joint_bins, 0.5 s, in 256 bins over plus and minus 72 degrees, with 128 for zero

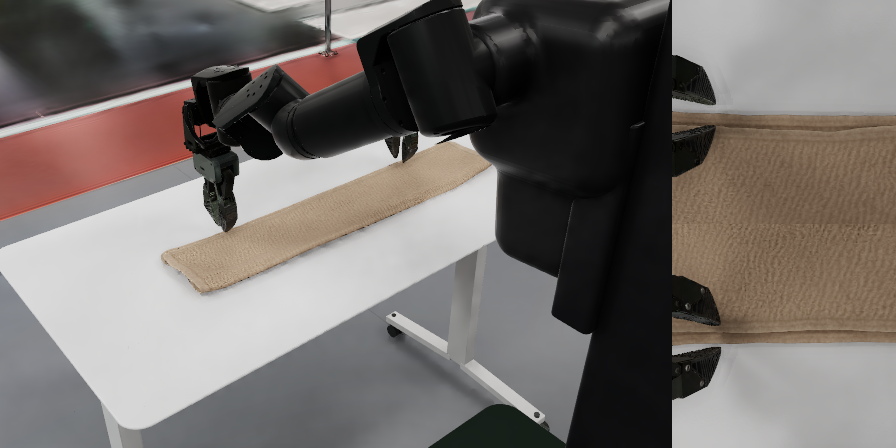R joints -61 -18 43 -31 45 4 77, 591 -308 22, 2 -1 -100, 100 0 2, 24. L joints -63 7 -53 -30 -38 17 -75, 599 175 22, 2 -1 -100, -100 1 -2, 23. Camera -517 799 807, 66 -54 -53, -64 -77 0

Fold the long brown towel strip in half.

129 127 128 125 128 129 132 0 126 129 120 127 136 130 126 0
